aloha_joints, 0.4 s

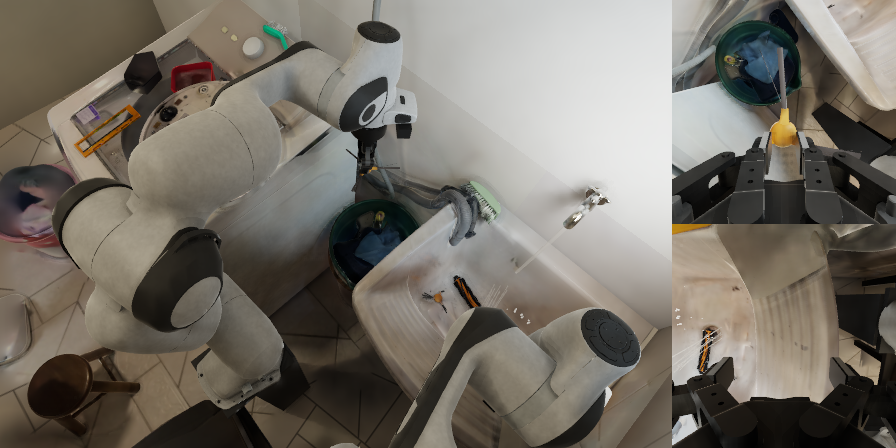R joints 1 -40 0 -154 0 113 45, 327 -205 494, -2 -1 -100, -100 -3 2, 85. L joints 5 -19 7 -130 2 109 6, 434 304 536, -4 -2 -100, -65 -76 4, 22. Camera 28 -81 1300, 30 35 -89, 76 -65 0
[0.092, -0.323, 0.115, -2.270, 0.028, 1.909, 0.111, 0.26, 0.015, -0.697, -0.001, -2.683, -0.008, 1.964, 0.781, 1.00]

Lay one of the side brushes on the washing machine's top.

[0.232, -0.429, 0.271, -2.277, 0.116, 1.838, 0.247, 0.00, 0.015, -0.697, -0.001, -2.683, -0.008, 1.964, 0.781, 1.00]
